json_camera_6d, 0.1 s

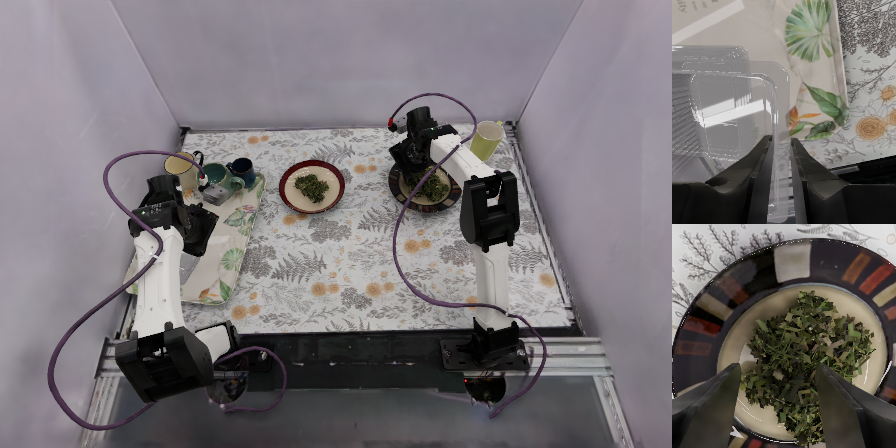R 229 -161 1109, -10 3 99, 86 -50 10, 51. L -320 53 876, 4 10 99, 92 39 -8, 11. Camera 944, -2 -51 -86
{"right": {"position": [0.229, -0.161, 1.109], "rotation": [-0.504, -0.863, -0.025, 0.857, -0.504, 0.105], "gripper": 0.051}, "left": {"position": [-0.320, 0.053, 0.876], "rotation": [0.398, -0.914, 0.078, 0.917, 0.392, -0.078], "gripper": 0.011}}

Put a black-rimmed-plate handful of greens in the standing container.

{"right": {"position": [0.230, -0.149, 1.133], "rotation": [-0.518, -0.855, -0.023, 0.852, -0.518, 0.080], "gripper": 0.051}, "left": {"position": [-0.262, 0.021, 0.890], "rotation": [0.314, -0.946, 0.085, 0.950, 0.313, -0.024], "gripper": 0.004}}
